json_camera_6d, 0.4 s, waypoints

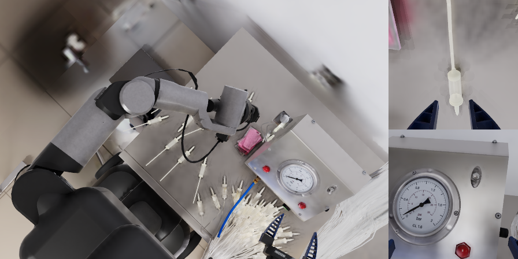R 295 281 1011, 47 -82 32, 87 50 -1, 102. L 168 -75 1182, 27 -10 96, -85 -49 19, 28. Camera 1232, 1 -5 -100
{"right": {"position": [0.295, 0.281, 1.011], "rotation": [0.153, -0.285, -0.946, 0.868, 0.496, -0.009], "gripper": 0.102}, "left": {"position": [0.168, -0.075, 1.182], "rotation": [-0.447, 0.869, 0.214, -0.853, -0.486, 0.190], "gripper": 0.028}}

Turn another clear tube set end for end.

{"right": {"position": [0.295, 0.281, 1.011], "rotation": [0.153, -0.285, -0.946, 0.868, 0.496, -0.009], "gripper": 0.102}, "left": {"position": [0.177, -0.078, 1.219], "rotation": [-0.441, 0.875, 0.201, -0.859, -0.476, 0.186], "gripper": 0.028}}
